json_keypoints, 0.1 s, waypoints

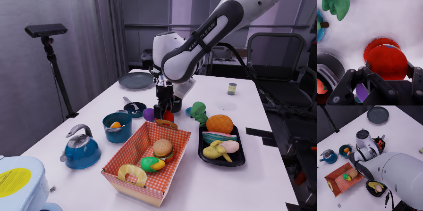R 679 -122 53, -1 0 -100, 18 98 -1, 70. Camera 505 507 494, 26 -83 -50, -95 -30 -1
{"arm": {"points": [679.8, -121.1, 172.5, 671.2, -165.9, 52.8, 686.9, -77.4, 52.2]}}

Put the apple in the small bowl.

{"arm": {"points": [678.2, -121.4, 173.1, 668.2, -174.1, 53.0, 687.3, -68.2, 53.2]}}
